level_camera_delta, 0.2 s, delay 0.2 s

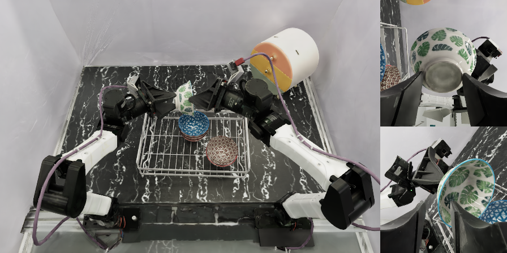R 9 628 492, -84 4 54, 42 69 60, 36. L -72 682 523, 84 2 54, 0 -100 2, 55. Camera 960, -1 85 52, 100 2 0

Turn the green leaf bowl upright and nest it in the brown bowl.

R493499502501501502499 L500500500500500500485
